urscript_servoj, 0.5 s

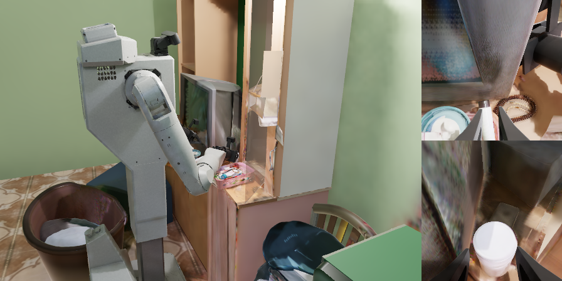R joints -22 -13 60 84 -34 -16 -20, 569 207 51, 73 55 -39, 59 -80 -3, 45. L joints -36 45 -10 -138 51 26 -43, 368 256 151, 81 2 -58, 1 -100 -1, 15. Camera -298 -1634 888, 34 87 -34, 93 -36 0
servoj([-0.3780, -0.2182, 1.0518, 1.4619, -0.5940, -0.2830, -0.3552]) # right
rq_move(127) # right
servoj([-0.6258, 0.7894, -0.1665, -2.4074, 0.8818, 0.4615, -0.7422]) # left
rq_move(212) # left

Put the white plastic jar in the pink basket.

servoj([-0.3864, -0.2082, 1.0523, 1.4383, -0.5930, -0.2744, -0.3483]) # right
rq_move(167) # right
rq_move(209) # left
